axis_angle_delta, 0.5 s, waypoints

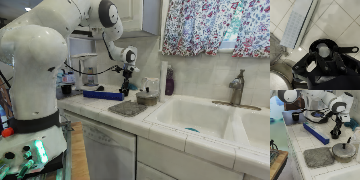R 507 -478 41, 4 18 -98, 96 -27 -1, 41. Camera -483 -111 306, 88 -41 -24, -42 -91 2

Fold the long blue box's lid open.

position: -0.4 0.4 1.1; rotation: 0.06 0.10 0.99 0.5; gripper: 5.2
